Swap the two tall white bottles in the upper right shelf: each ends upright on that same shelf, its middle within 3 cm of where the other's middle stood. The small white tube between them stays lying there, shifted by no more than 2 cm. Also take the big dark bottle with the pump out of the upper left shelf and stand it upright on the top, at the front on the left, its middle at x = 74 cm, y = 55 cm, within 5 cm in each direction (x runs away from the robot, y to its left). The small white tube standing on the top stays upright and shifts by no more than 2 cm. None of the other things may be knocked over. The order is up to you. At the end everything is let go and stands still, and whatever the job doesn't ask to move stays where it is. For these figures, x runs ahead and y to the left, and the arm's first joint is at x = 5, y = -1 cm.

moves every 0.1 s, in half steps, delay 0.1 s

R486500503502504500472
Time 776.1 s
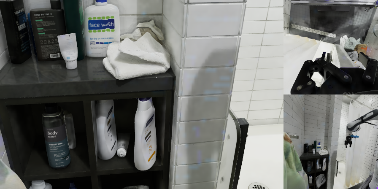C528 R583533377505600492406502467089e621444271

R473500506504508499472
R443502512508518498476
R417502515512524498486
R410502517512526498500
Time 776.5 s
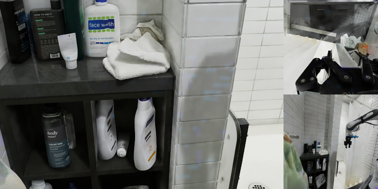C528 R579533378505600495404504472061e620444272

R404500520512528499500
R401498523510532500500
R397496526510534500500
R417496524508526500500
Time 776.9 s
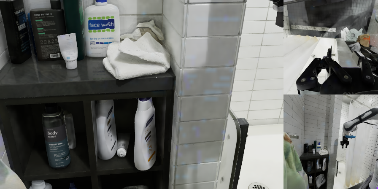C528 R565534380507600502401507486061e616443274

R415498524508526500500
R411498525508528500500
R399498527510532500500
R417498524508526500500
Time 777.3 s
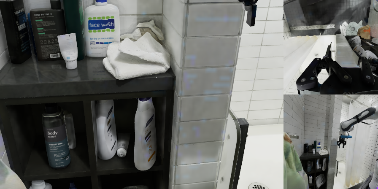C528 R554534382508599507400508499061e612442279

R417502525510524500500
R418506529512526498500
R411508533516530497500
R427506530512524498500
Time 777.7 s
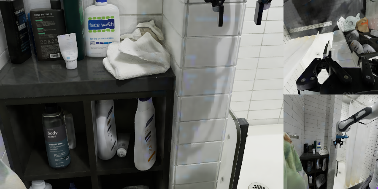C528 R543535383508599511401507510061e609441283

R425510532514524497500
R421514535514524497500
R412518537518526496500
R427516532514520497500
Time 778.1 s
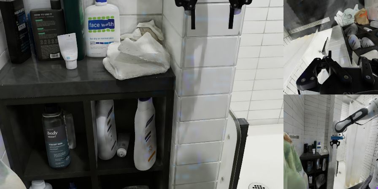C528 R530537386512598518403507523061e603440290

R425522532514520497500
R423528534516520499500
R413534535520522498500
R426528528514518499500
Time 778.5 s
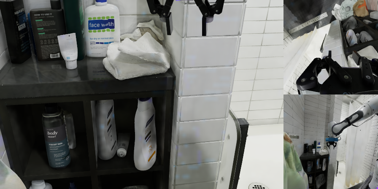C528 R521541388515596525405507531061e599440298

R426538528516516501500
R427544530518514500500
R421554531522514499500
R431546523516512501500
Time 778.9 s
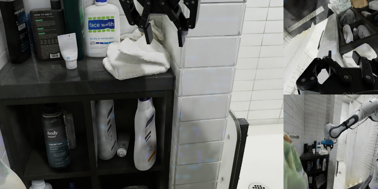C528 R512546390519592533408505538061e594442308

R432556518516510501500
R437562519518508498500
R435570520523506495500
R448558515518506496500
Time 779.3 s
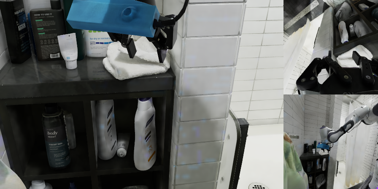C528 R504555392520588542409501542061e589445318

R456564515517504494500
R463570520521502494500
R464578524525500493500
R471566518521502494500
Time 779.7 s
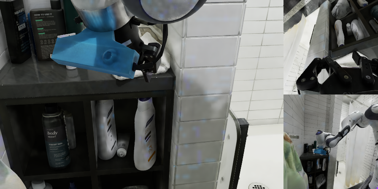C528 R497567393521582552409498541061e581451327

R475570516521500494500
R479572517523496493500
R479582519525494493500
R485566515521496492500
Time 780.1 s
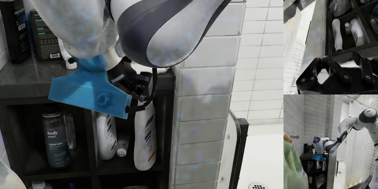C528 R495577393522577560408496538061e575456332

R487572515521494492500
R489574517523492491500
R491582516525490493500
R493568514521492494500
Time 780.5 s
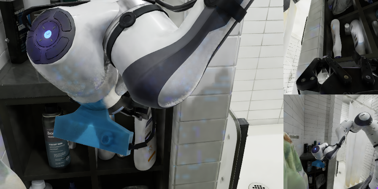C528 R494589394521570568406497533061e568463335

R496570511521490494500
R499572513523488491500
R501580512525486491500
R501566512521490494500
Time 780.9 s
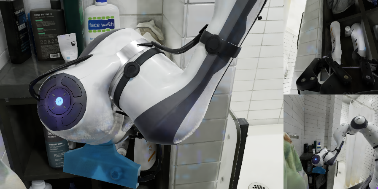C528 R495600393519563575404497527061e562470337

R500562510519490494500
R497552513519490494500
R497546513517490494500
R497542513518492496500
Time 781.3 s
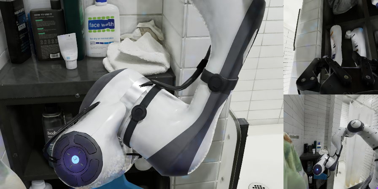C528 R496610393516556581402499520061e556477338

R496534511516494497500
R495528513514494497500
R492516512510496498500
R493512514510498498500
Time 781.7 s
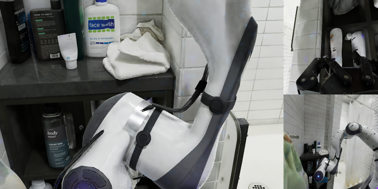C528 R497617393514552584401500516061e552482338

R495510513510498500500
R495512513510496500500
R496516511510496498500
R496514511510496498500e489526508
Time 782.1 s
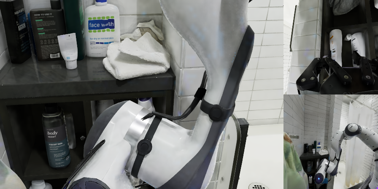C528 R497619393513551585401500515061e551483338

R494508511508498498500e493522508
R494504509506500501500
R491500508
R491498508
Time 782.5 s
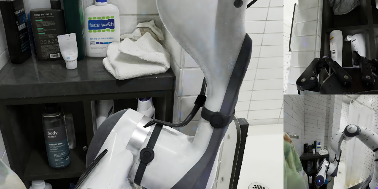C528 R498620393513549586401501514061e550485338

R491498508
R495500505
R499502504
hold
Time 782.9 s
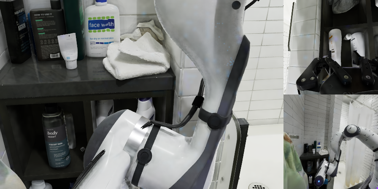C528 R497620394513547587401500514061e550486339

hold
hold
hold
hold
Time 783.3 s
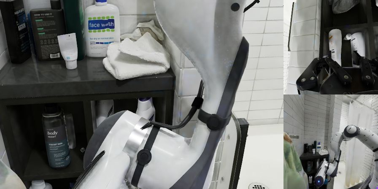C528 R497620394513547587401500515061e550487339

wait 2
R502500510
R506502521500502500500
R512504549500506498500
R519508572500508498500
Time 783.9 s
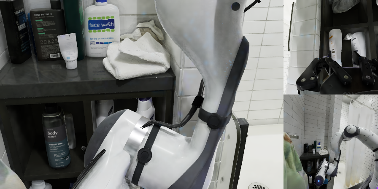C528 R497620396513547587401500515061e551487340

R520510584500508498500
R518512586
R512512577
R508512566
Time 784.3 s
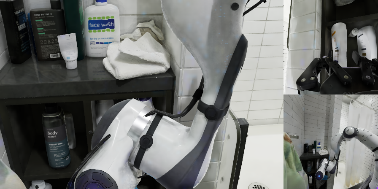C528 R501620408518546587402499521061e553488344

R501510545495496497500e513510522
R500508537495496497500e512508520
R500508531495496497500
R499510527495496497500
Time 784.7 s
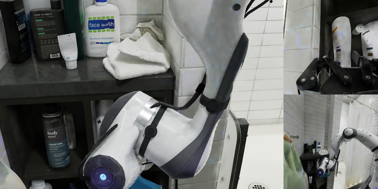C528 R503620415518545587402499521061e555490347

R497510523493496497500
R495510515493496497500
R495508515493496497500
R495508515495496497500
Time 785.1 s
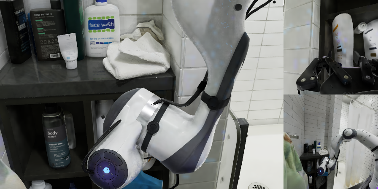C528 R504620418518545587402499521061e556490349

R498508519495496497500
R498508519495496497500e512506516
R497508515495496497500e512506516
R496508509495496497500
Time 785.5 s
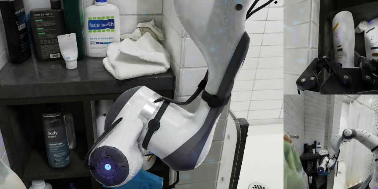C528 R504620420518545587402499521061e557490350

R495508503495496497500
R494506499495496497500
R494506499495496497460
R494504499495496497460
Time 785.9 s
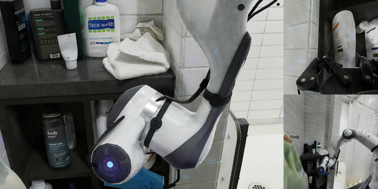C528 R504621421518546587402499520059e558491351

R494504501496498499460
R496504501498498498460
R500504500498500500464
R502504500498500500475
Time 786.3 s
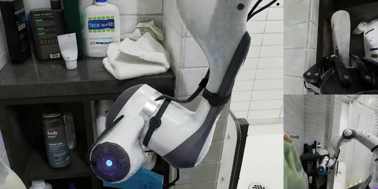C528 R503621421517546587402500519025e558491351

R502504500498500500476
R502504500498500500476
R502504500498500500477
R502504498
R502504498
R502504498
R502504498
R502504498
R502504498
R502504498
R502504498
R502504498
R502504498
R502504498
R502504498
R500496500
R498488500
R496480503
R496472503
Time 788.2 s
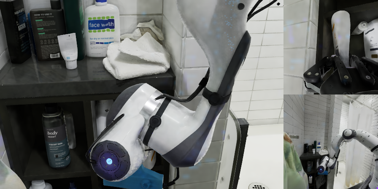C528 R503621422517547587402500519024e558491351

R498478500
R502482498
R503486495
R503490493
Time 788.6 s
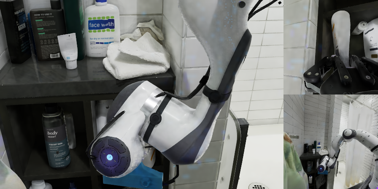C528 R503621422516548586402500519024e559491352

R503490493e505496503
R503490493e505496503
R503490493
R503490493
R503490493
R503490493
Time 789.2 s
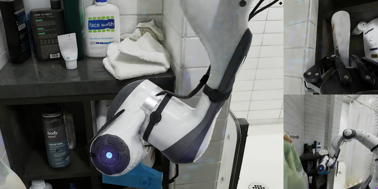C528 R503621422517549586402500519024e559491352

R504490497506500499490
R504488501506500499490
R505488503
R503490505
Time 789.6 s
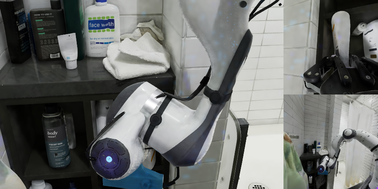C528 R503620421517548586402501519024e559490352

R501492504
R498492502
R498494502
R498496500
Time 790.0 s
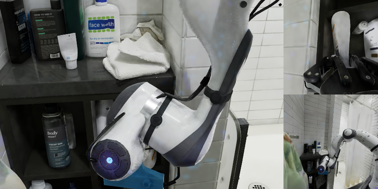C528 R504620421517547587402501519024e559490352

R498496500
R494496489
R487496478
R474496454
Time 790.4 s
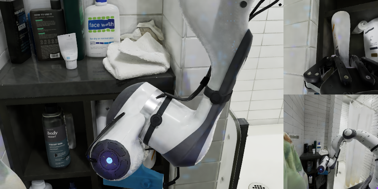C528 R503620421517547587402500519024e559490352

R466498434
R461500420500498498490
R461502412
R466498415
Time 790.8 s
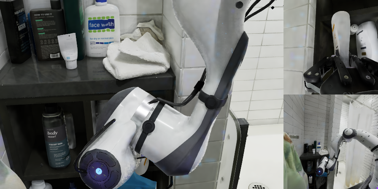C528 R496619411514547587401499516024e556490349

R469494421500500498490
R479472441500496498490
R489448459500492498490e515454485
R502406479500484498490e541414483
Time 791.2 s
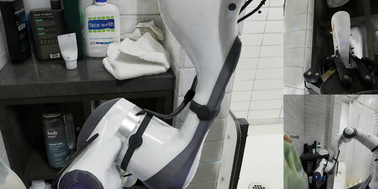C528 R490617401511546588401499513024e555487346

R509370492499478496490
R512344499499470496490
R514334499497466495490
R515330495495462495490
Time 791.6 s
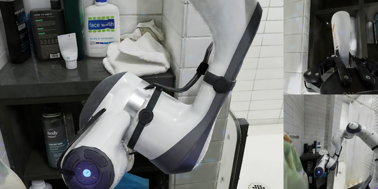C528 R489601401503545589400498505024e560477343

R519332492497462495490
R518332490497462495490
R518334488499462494490
R516332488499462494490
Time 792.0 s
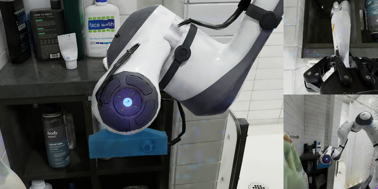C528 R489577401488546588401498488024e574458334

R514332489501462494490
R512344491501466494490
R509356494501468496490
R500392510501476496490
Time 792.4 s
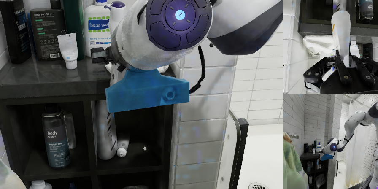C528 R489552401473546584405499470024e588446319

R492424528500482498490
R481464555497488496490
R467490576495490497490
R461502569496492499490
